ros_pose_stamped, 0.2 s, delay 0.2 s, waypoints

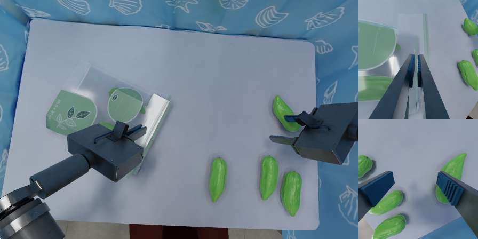R 424 -310 98, 13 35 -93, 69 -70 -17, 73. L 439 98 104, 37 -51 -78, -47 -83 32, 5. Camera 402 12 637, 12 -4 -99, -5 -100 4
right_pose: {position: {x: 0.4239, y: -0.3100, z: 0.0976}, orientation: {x: -0.914, y: -0.359, z: -0.128, w: 0.142}}
right_gripper: {position: 0.0731}
left_pose: {position: {x: 0.4394, y: 0.0984, z: 0.1035}, orientation: {x: 0.923, y: -0.192, z: 0.249, w: 0.224}}
left_gripper: {position: 0.0054}

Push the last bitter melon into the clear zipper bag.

right_pose: {position: {x: 0.4249, y: -0.3281, z: 0.1056}, orientation: {x: -0.922, y: -0.345, z: -0.122, w: 0.124}}
right_gripper: {position: 0.0738}
left_pose: {position: {x: 0.4396, y: 0.0979, z: 0.1042}, orientation: {x: 0.923, y: -0.194, z: 0.248, w: 0.222}}
left_gripper: {position: 0.0000}
